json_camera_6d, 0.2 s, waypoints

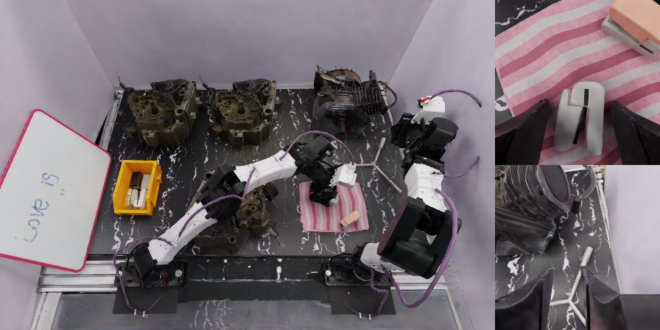R 473 -113 934, 9 -65 76, 100 9 -4, 29. L 280 102 1010, 73 59 35, -42 78 -47, 62. Camera 949, 0 -51 -86
{"right": {"position": [0.473, -0.113, 0.934], "rotation": [0.038, -0.756, -0.653, 0.995, 0.087, -0.042], "gripper": 0.029}, "left": {"position": [0.280, 0.102, 1.010], "rotation": [0.549, -0.196, -0.813, -0.416, 0.780, -0.468], "gripper": 0.062}}

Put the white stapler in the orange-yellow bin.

{"right": {"position": [0.473, -0.113, 0.934], "rotation": [0.039, -0.757, -0.652, 0.995, 0.087, -0.042], "gripper": 0.028}, "left": {"position": [0.281, 0.100, 1.010], "rotation": [0.549, -0.193, -0.813, -0.409, 0.786, -0.463], "gripper": 0.062}}
